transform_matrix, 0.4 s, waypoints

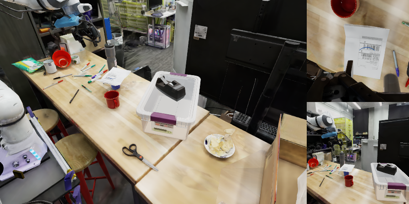R 477 127 335, 17 -13 -98, -39 90 -19, 79. Camera 22 -794 699, 57 55 -62, 69 -72 0
matrix: -0.905 -0.389 0.174 0.477 -0.413 0.901 -0.132 0.127 -0.106 -0.191 -0.976 0.335; gripper: 0.079

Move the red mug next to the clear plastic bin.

matrix: -0.757 -0.627 0.183 0.457 -0.649 0.756 -0.093 0.086 -0.080 -0.188 -0.979 0.274; gripper: 0.069
